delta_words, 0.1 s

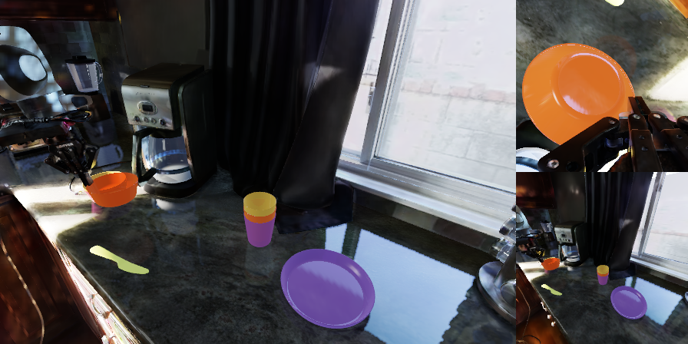R -431 352 601, 21 98 -1, -98 20 -8, 2. Camera 480, 0 47 88, 100 -1 0

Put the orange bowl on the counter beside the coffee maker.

R right 38 up 3 near 27 tipaway 2 close 2
